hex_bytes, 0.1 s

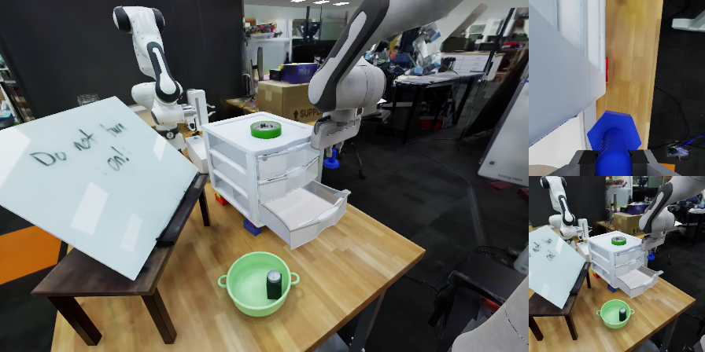R 215 303 677, 0 100 0, 78 0 63, 21. Camera 536, -2 50 87, 100 3 0

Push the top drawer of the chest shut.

75B7848088037F8800FFF
